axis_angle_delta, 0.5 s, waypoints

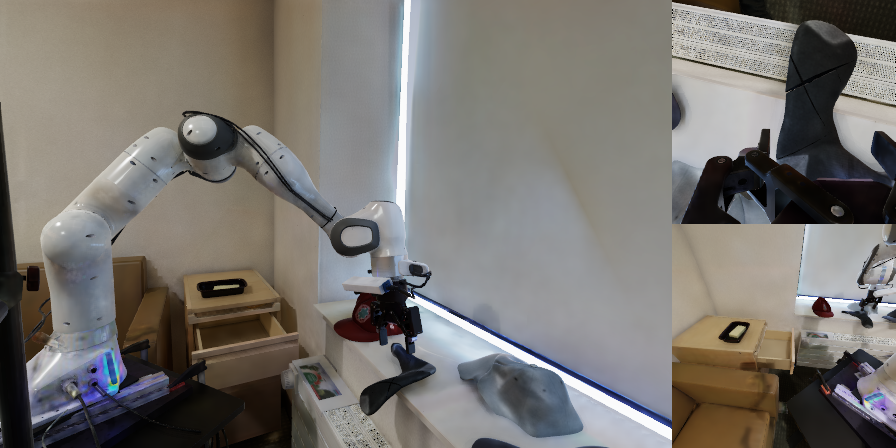R 348 -602 142, -12 -18 -98, 50 84 -22, 90. Camera -369 -801 521, 88 45 -12, 46 -89 2

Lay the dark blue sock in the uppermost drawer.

position: -0.7 -2.2 -8.0; rotation: -0.39 -0.28 0.88 1.8; gripper: 9.0
